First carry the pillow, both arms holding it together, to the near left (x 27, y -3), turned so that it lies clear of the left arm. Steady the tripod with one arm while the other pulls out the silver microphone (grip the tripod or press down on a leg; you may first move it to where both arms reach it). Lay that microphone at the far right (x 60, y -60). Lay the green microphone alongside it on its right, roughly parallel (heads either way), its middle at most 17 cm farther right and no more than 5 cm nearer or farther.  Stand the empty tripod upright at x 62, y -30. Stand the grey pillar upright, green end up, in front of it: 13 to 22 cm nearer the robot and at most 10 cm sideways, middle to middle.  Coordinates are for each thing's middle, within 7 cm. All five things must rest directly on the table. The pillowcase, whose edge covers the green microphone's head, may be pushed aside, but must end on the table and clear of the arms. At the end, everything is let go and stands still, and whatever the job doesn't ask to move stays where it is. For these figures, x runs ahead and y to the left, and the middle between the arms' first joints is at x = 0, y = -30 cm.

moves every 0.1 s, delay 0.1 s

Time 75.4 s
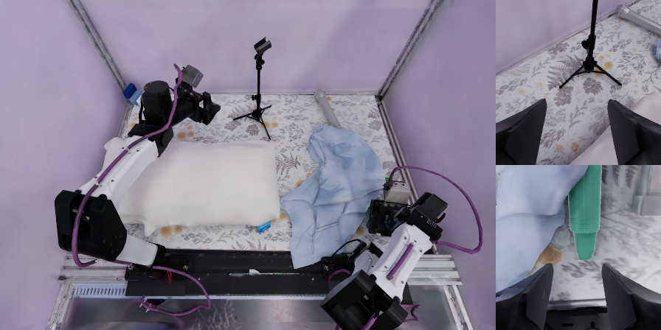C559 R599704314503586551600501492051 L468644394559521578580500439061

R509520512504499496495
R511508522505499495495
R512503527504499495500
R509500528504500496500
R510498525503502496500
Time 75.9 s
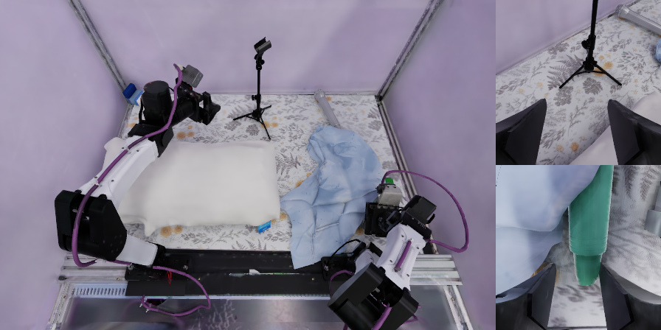C559 R599711318501586551600501496045 L468644394559521578580500439061

R511495521504504496500
R509495517504504498500
R508495516505503498460
R508495515505502498460
R506495513504501498469
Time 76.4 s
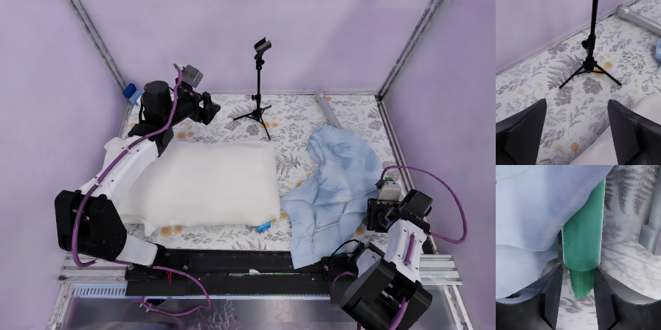C559 R601711320504586551600499494020 L468644394559521578580500439061

R503495510504501499481
R503495509503501499481
R503495507503501499481
R503496506
R504496505
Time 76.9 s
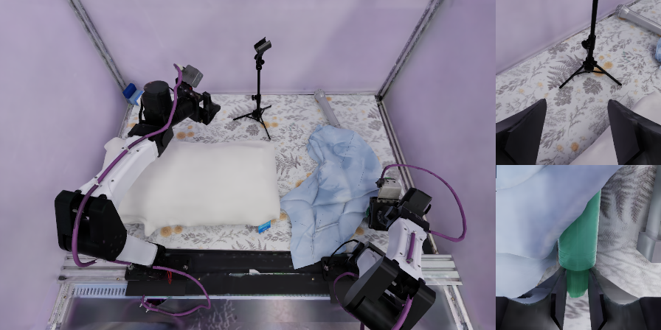C559 R601711322504585552600500493020 L468644394559521578580500439061

R503484505494500499490
R503472504486500500490
R504460504479501500490
R504456501476502501490
R503456499475503500490
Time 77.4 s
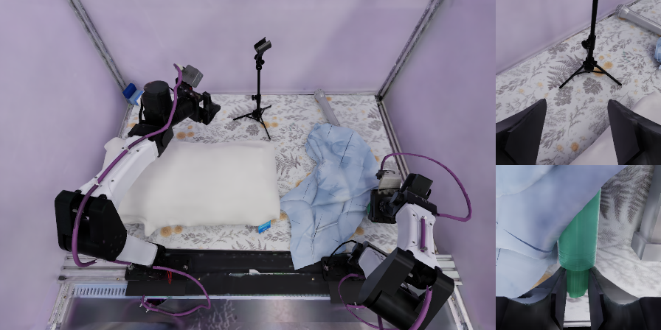C559 R600703323501593536600501495020 L468644394559521578580500439061

R504455500475502500490
R505454500474502499490
R505454500475502499490
R504455489480501498490
R503456477484501497490
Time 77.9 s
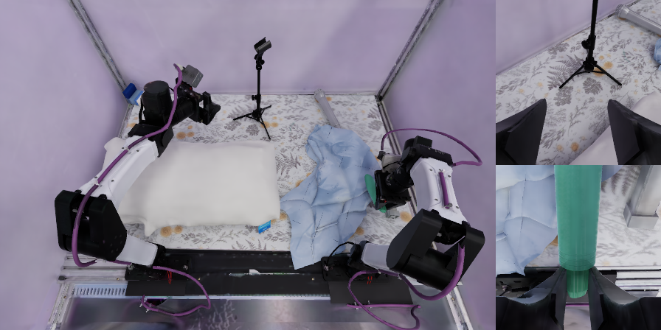C559 R600688326498600505600503493020 L468644394559521578580500439061

R502457459490500497490
R498457444491499498490
R495457431494499496490
R495455424496498494490
R495467439495497495490
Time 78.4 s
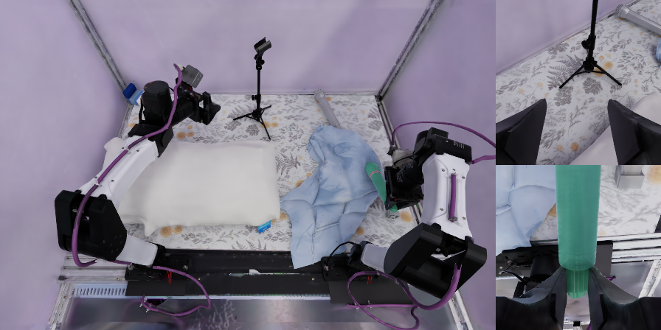C559 R600674316503600508599498489020 L468644394559521578580500439061

R496480455492496498490
R497492470489495500490
R498496476489496501490
R499496479490497501490
R499495479491497500490
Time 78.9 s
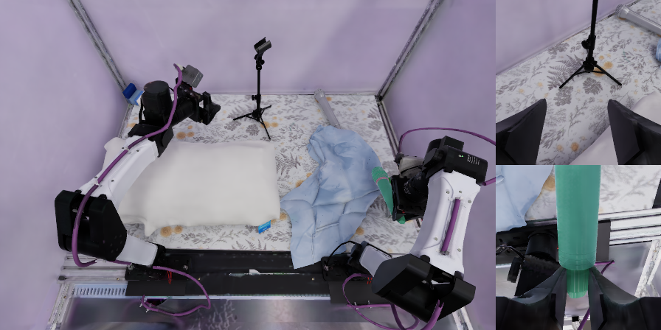C559 R600670309505600508599496491020 L468644394559521578580500439061

R499495481492498500490
R499496485494498500490
R498497489496499501490
R498499494
R498499497
